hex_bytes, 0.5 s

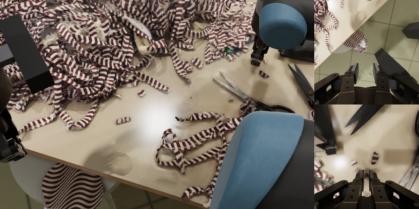R 240 732 582, 1 100 1, -41 1 -91, 8. L -195 467 232, 1 100 0, 50 0 -86, 28. Camera 768, 0 85 52, 100 0 0

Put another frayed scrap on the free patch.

8017FF80C7F17F5800B6F800800800800800800AC1
